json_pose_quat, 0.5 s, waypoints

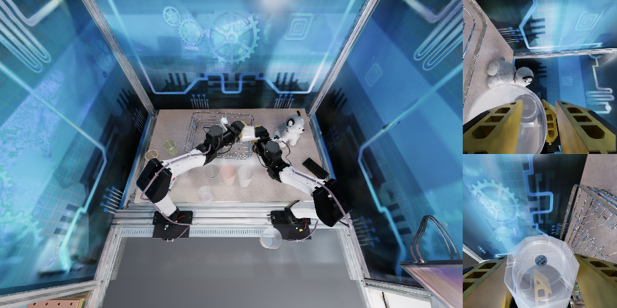R 371 -120 248, 95 30 -7, -8 3 -100, 70. L 375 -62 283, 63 -77 -7, 0 -10 100, 41. Camera -170 -1 953, 51 0 -86, 0 -100 0
{"right": {"position": [0.371, -0.120, 0.248], "rotation": [0.561, -0.578, 0.447, -0.388], "gripper": 0.070}, "left": {"position": [0.375, -0.062, 0.283], "rotation": [0.633, 0.697, 0.227, 0.249], "gripper": 0.041}}

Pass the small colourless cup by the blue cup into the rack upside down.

{"right": {"position": [0.374, -0.121, 0.247], "rotation": [0.559, -0.586, 0.433, -0.397], "gripper": 0.030}, "left": {"position": [0.361, -0.027, 0.278], "rotation": [0.617, 0.711, 0.226, 0.251]}}
